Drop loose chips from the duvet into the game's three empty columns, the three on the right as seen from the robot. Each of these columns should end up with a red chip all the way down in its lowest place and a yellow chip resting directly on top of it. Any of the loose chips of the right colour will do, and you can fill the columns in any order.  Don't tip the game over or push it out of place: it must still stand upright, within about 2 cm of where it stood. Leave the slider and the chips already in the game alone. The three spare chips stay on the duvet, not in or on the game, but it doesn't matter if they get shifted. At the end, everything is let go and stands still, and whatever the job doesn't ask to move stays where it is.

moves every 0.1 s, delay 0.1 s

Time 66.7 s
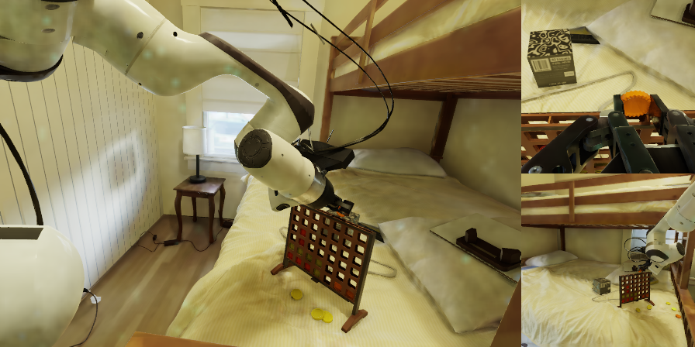C517 R556569398566554553563498423030e428478333

R497508499
R497508499e488511510
R497505499e489509508
R497503499
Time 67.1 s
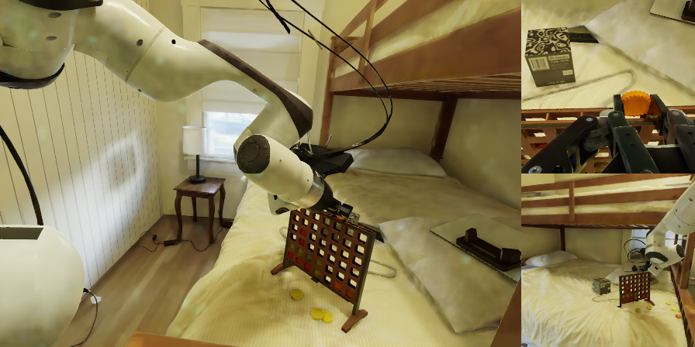C517 R556571398566554552563498422030e426480335

R497500499
R498498499
R498497498
R498496498
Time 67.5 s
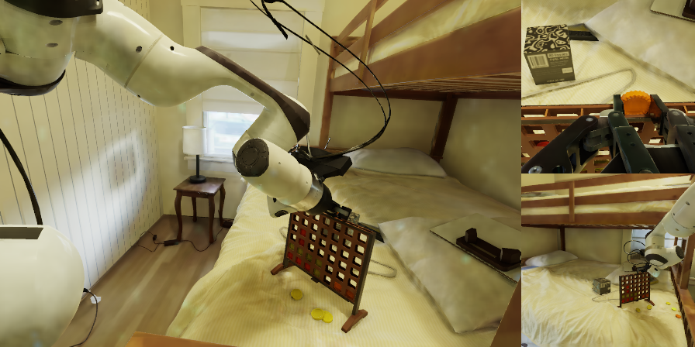C517 R556573398566554552563497422030e425482336

R498496498
R498498499
hold
hold
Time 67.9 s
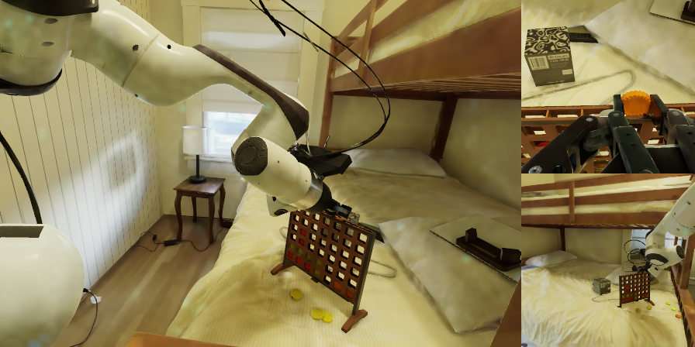C517 R556571398567554552563497422030e424482336

hold
hold
R500501499499500500514
R500500499500500500514
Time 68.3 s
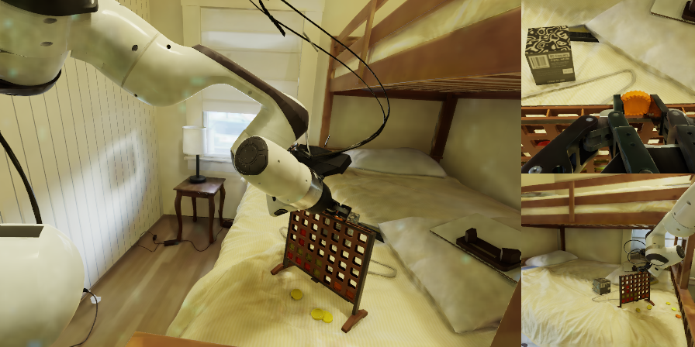C517 R555571398566554552563497423030e424482336

R500500499500500500514
R500500500500500500508
hold
hold
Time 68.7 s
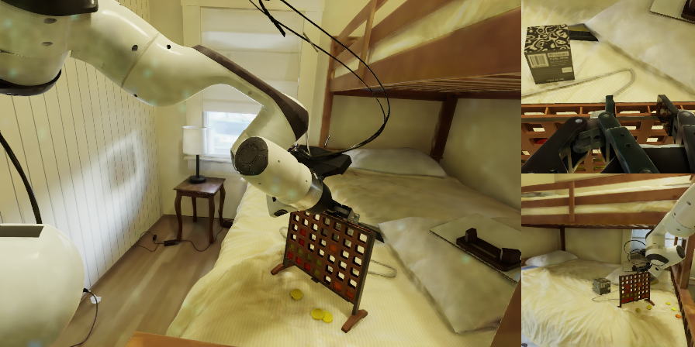C517 R555572397566554552563497423044e424482336

hold
hold
hold
hold
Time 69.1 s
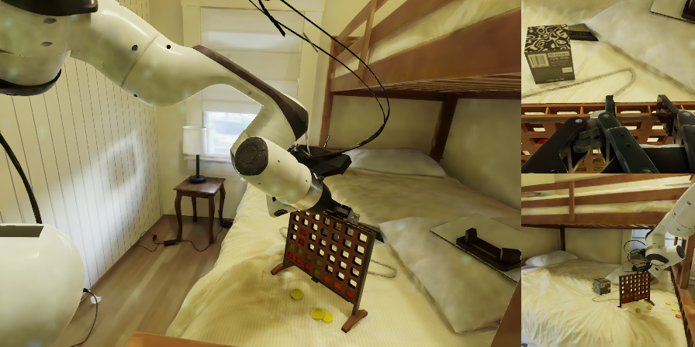C517 R555572398566554552563497423044e424482336

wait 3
R499496500499500500500
R497492498498499500500
R495486488494496500500
R492481477489494501500
R491483462484492502500
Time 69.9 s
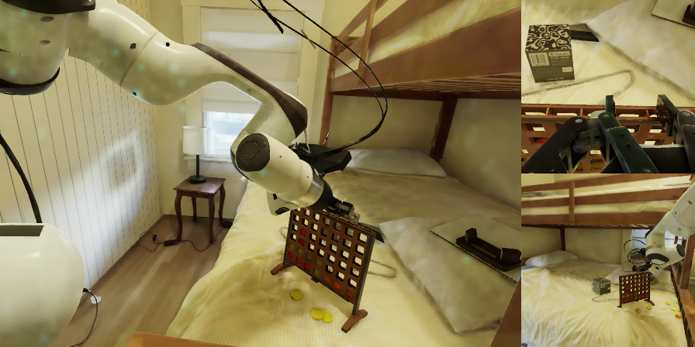C517 R556570397566555552566492425044e424480334

R490488453482490503500
R490493461487491504500
R490501461486490505500
R490506461483488504500
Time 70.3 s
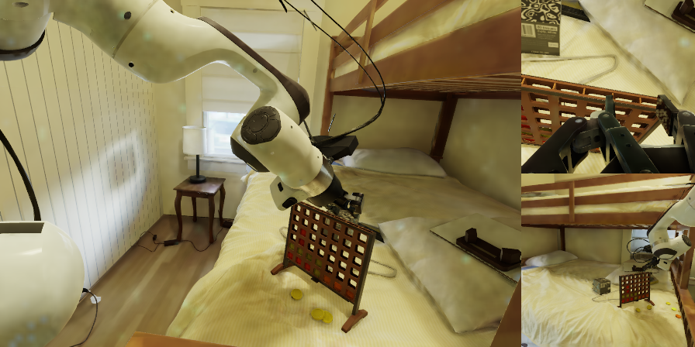C517 R556566386562563546571479433044e429472325

R491512462479486503500
R493513468482487504500
R494510478487489503500
R496511479486489502500
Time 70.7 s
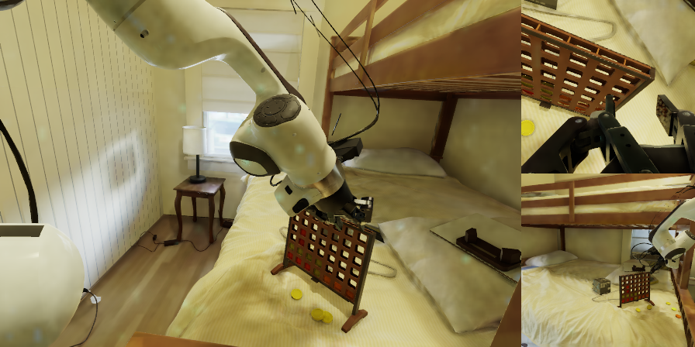C517 R555569375555574538579468448044e438464313

R497515477483488501500e492500500
R499521475480488501500
R501525475478487500500
R505526475476487499500
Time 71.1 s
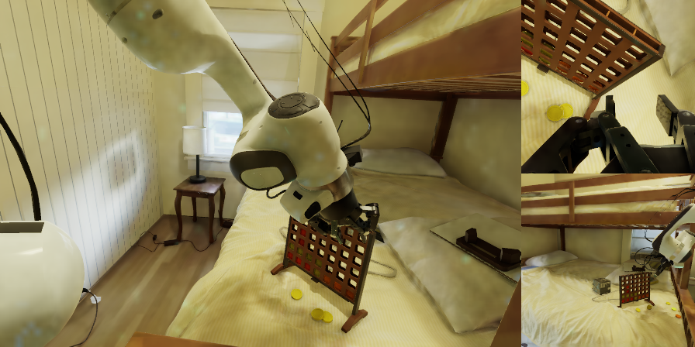C517 R554574369548581533586463465044e439463310

R508527475474487498500
R510528474473487498500
R512529474473487498500
R513531477473486498500
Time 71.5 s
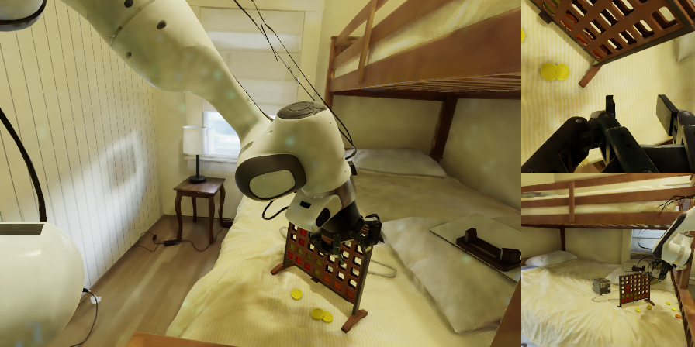C517 R554582363544588520590458486044e434468319

R514531479474485498500
R516531482474484498500
R516531483474483498500
R516531484474483499500
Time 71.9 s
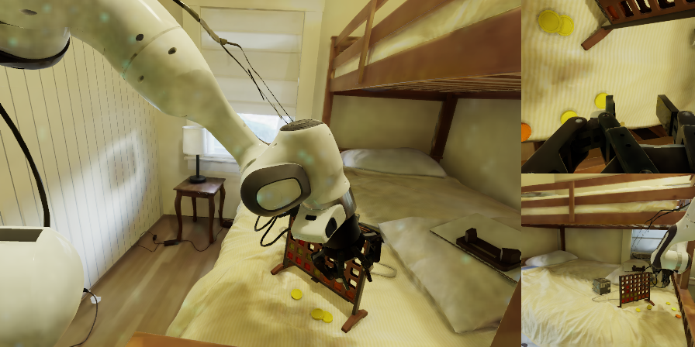C517 R555592356543590503590457508044e432475330

R516531484474482499500
R516532485474482500500
R516532485474482500500
R516533486474483500500
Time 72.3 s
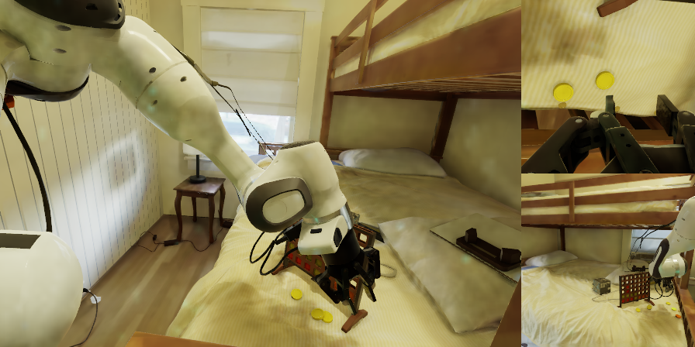C517 R557600350544589487587461532044e431485339

R517534486474483500500
R517535487474483501500
R517535488473482501500
R517534490475483501500
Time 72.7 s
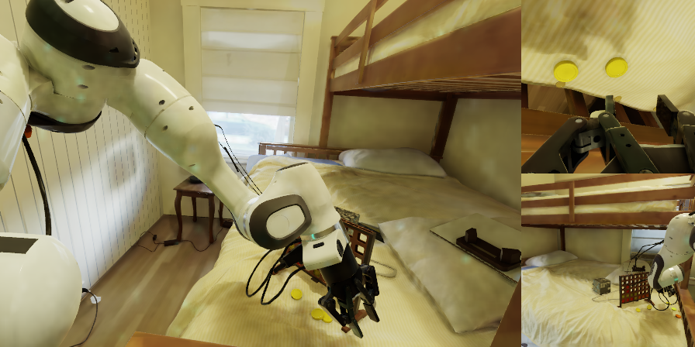C517 R559609345547584472580472552044e430496348

R516531492477485501500
R515527495481487502500
R513520498487490502500
R511517500489491502500
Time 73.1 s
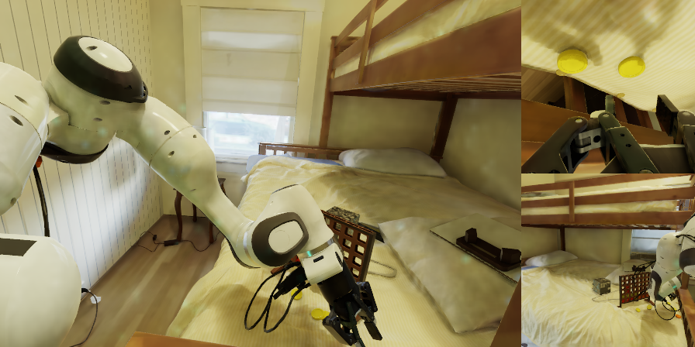C517 R561617341552576461573484566044e429509354

R510515502491492503500
R509515503491492503500
R508516503492493504500
R508516502492493504500
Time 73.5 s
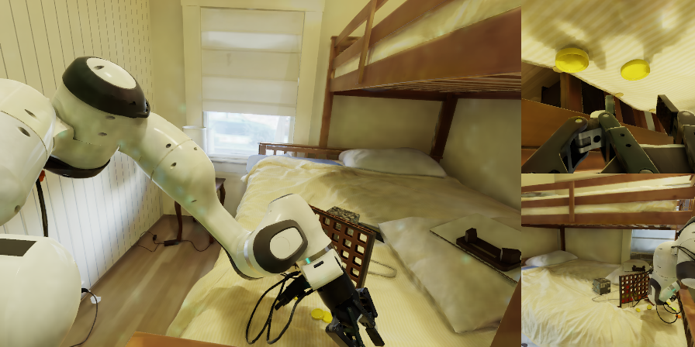C517 R563620340554572457570489571044e429515356

R507517502492493504500
R507516502493494503500
R506513502495495503500
R505511503496496503500
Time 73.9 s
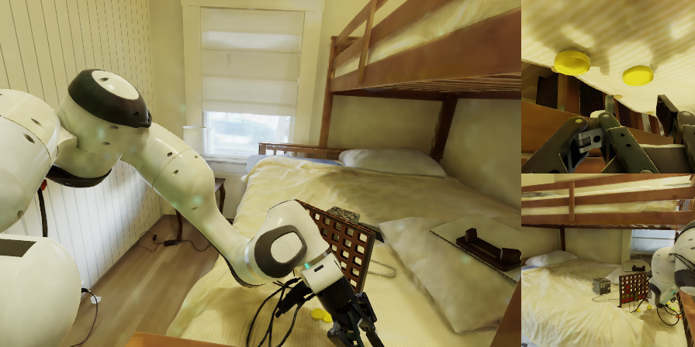C517 R564622340556570455567494574044e428519357

R504508503498497504500
R503507504499497504500
R502507504499497504500
R502507504499497504500
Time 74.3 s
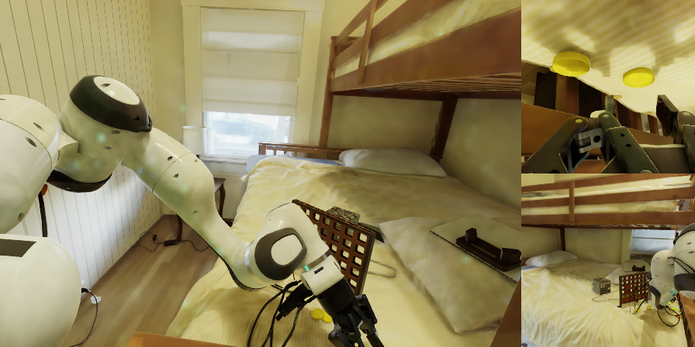C517 R564623340557569454566495575044e428521358

R502507504499498504500
R501505503500499503500
R500503502
hold
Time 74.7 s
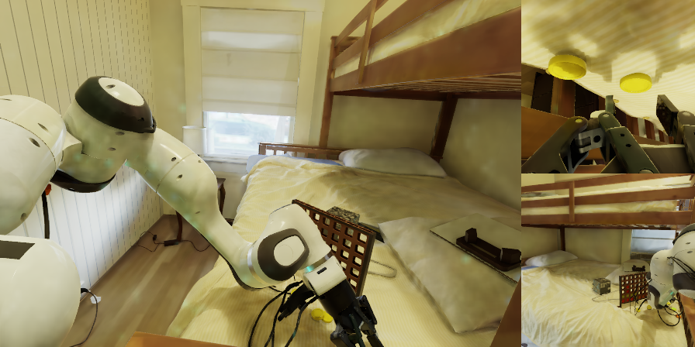C517 R565625340556570454565498576044e430521358

R498501500
R497500500
R497500500
R498499500
R498499500
R498499500
R498499500
R498499500
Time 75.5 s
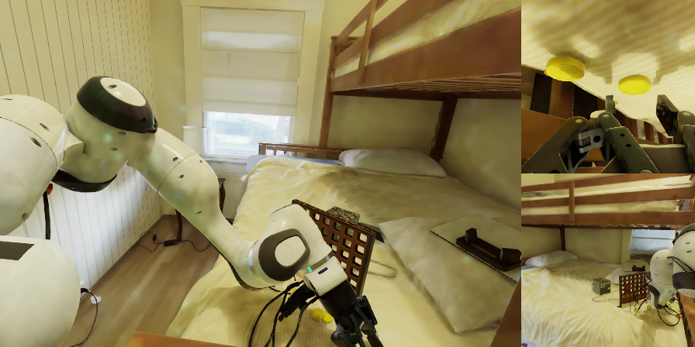C517 R565625341555570455564499576044e431521358

hold
hold
hold
hold
